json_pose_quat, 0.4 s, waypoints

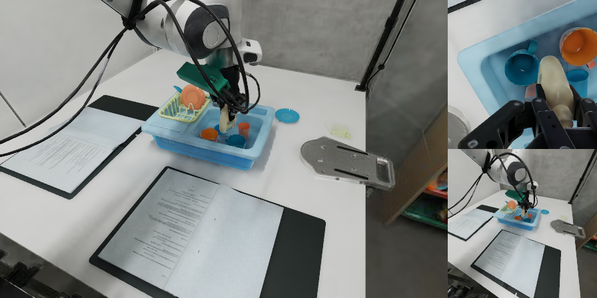R 743 -160 168, 11 -2 -99, 34 94 2, 29. Camera 223 -369 559, 67 29 -69, 39 -92 0
{"arm": {"position": [0.743, -0.160, 0.168], "rotation": [0.057, 0.175, 0.983, -0.002], "gripper": 0.029}}

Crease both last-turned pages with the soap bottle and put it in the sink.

{"arm": {"position": [0.768, -0.154, 0.164], "rotation": [0.061, 0.155, 0.986, 0.003], "gripper": 0.000}}
